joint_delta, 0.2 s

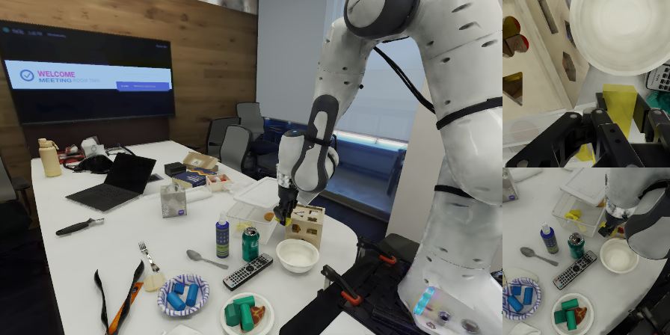R joints 15 24 -19 -147 -20 178 8, 469 -36 163, 13 -14 -98, -14 98 -16, 31. Camera -35 584 637, 71 -63 -33, -66 -75 2

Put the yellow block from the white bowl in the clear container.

R555509478550563427618470
